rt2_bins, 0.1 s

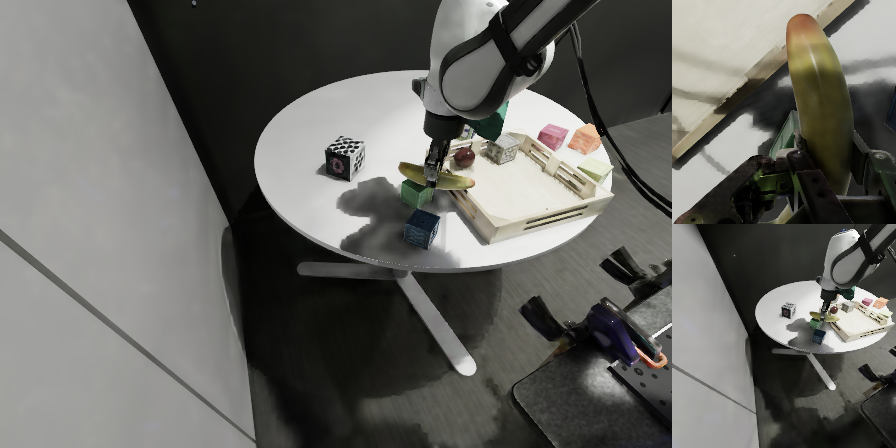R 579 122 82, 1 0 -100, -61 79 0, 32. Camera 146 532 534, 65 -26 -71, -43 -90 -7

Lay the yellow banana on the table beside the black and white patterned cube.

0 135 135 133 128 128 149 255
